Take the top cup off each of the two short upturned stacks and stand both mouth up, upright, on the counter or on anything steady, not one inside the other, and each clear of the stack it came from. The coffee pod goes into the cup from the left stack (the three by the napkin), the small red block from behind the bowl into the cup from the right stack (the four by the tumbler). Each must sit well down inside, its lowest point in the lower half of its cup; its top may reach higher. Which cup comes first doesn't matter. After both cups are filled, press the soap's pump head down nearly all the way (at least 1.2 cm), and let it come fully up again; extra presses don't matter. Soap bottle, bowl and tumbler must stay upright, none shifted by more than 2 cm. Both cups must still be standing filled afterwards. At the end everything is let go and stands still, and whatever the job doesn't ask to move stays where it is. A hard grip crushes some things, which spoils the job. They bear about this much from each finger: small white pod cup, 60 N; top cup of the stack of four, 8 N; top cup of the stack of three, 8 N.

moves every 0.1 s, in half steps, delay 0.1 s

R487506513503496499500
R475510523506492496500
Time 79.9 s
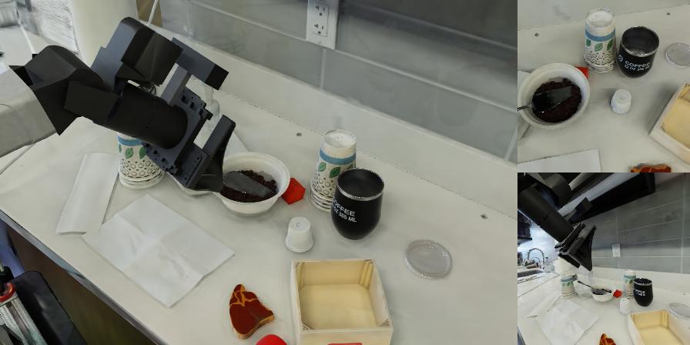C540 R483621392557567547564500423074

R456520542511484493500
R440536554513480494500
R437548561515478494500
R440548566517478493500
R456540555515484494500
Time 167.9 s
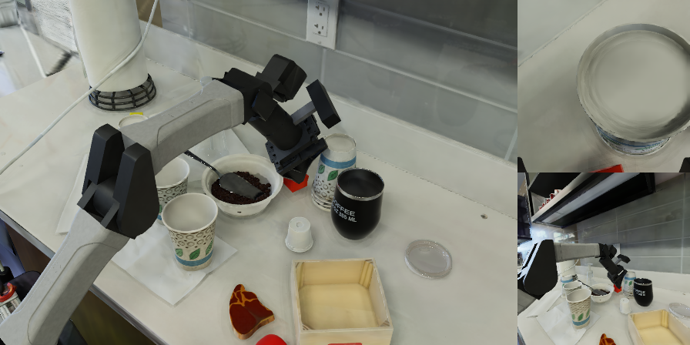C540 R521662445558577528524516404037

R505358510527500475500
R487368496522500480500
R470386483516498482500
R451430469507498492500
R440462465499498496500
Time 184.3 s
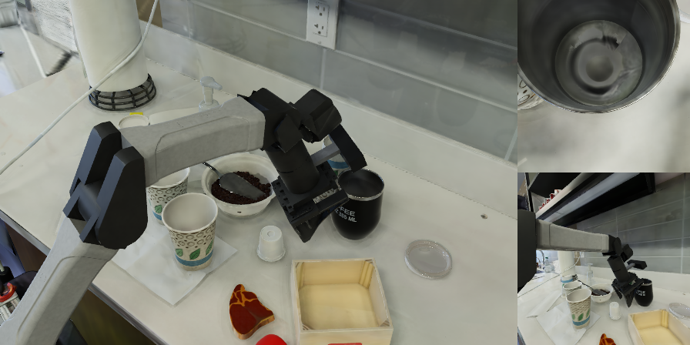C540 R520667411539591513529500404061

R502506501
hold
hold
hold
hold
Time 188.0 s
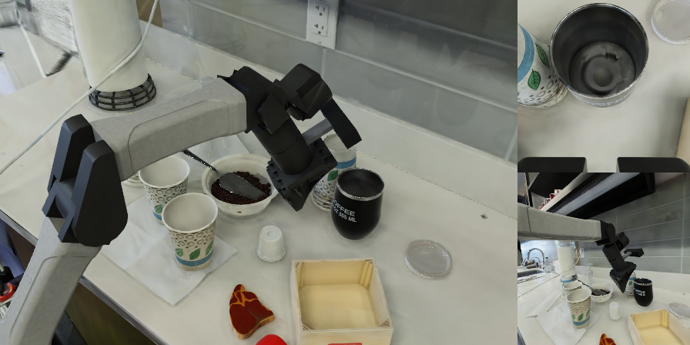C540 R518652410546587519532503405000

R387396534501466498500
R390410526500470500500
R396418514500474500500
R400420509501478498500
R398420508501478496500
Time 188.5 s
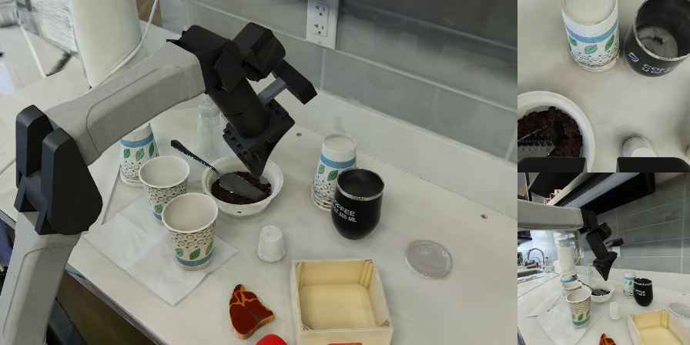C540 R500641417541588524549501413000

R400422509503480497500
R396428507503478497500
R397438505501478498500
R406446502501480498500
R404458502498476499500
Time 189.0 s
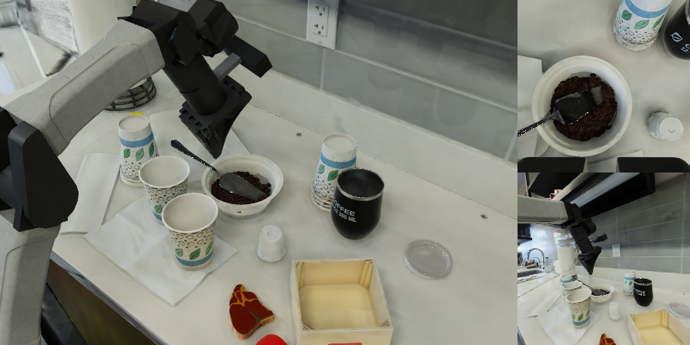C540 R483634421536589529561501421000

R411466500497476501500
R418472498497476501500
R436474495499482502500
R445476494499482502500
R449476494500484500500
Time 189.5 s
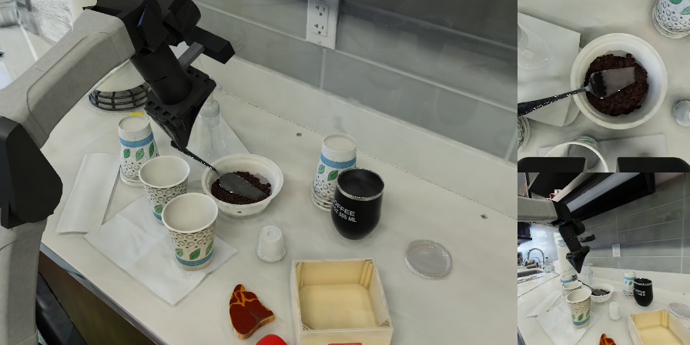C540 R470632424530590530571500430000

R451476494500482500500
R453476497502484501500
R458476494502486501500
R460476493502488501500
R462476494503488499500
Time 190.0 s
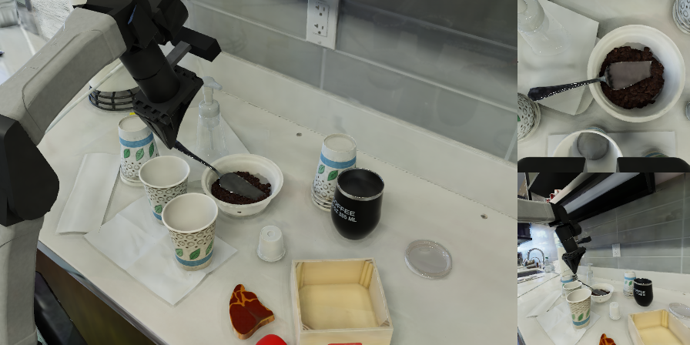C540 R465633425527591530576499435000

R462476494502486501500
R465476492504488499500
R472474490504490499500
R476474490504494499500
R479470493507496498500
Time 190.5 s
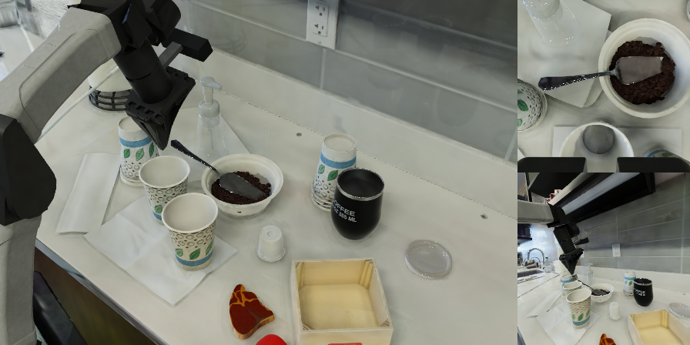C540 R462634425524592530579499439000

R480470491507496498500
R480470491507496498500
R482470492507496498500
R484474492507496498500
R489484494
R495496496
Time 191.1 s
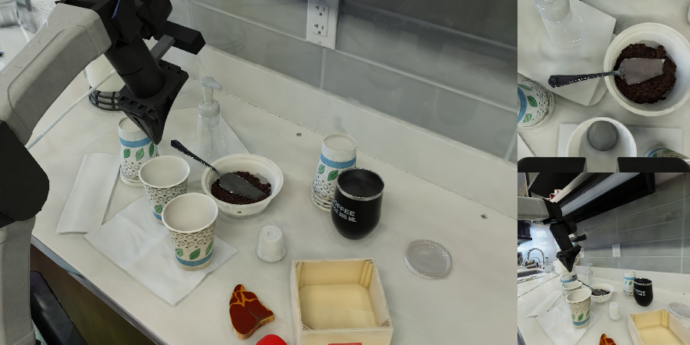C540 R460630424525591534580500441000

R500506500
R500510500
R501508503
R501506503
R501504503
